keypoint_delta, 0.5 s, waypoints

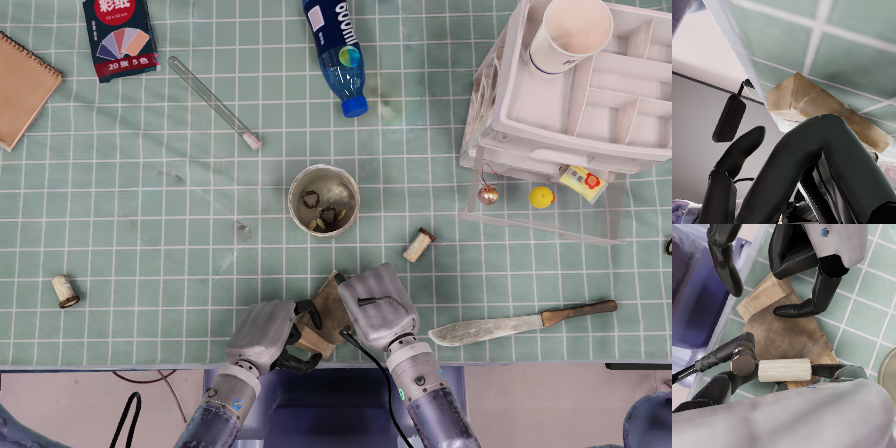R 13 765 -42, -34 93 -13, -38 -1 92, 49, tips 0 91 125, -12 131 146, -13 78 80, -33 85 79, -50 86 72. L -44 768 -93, 83 52 -18, 0 33 94, 36, tips 15 92 121, 35 125 144, 29 86 80, 43 86 70, 61 88 61. Camera 801, -2 99 11, 100 2 0

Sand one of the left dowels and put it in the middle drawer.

R480500484480498543517499452t500500500i500500500 L498504497497505504498499492t500500500i500500500
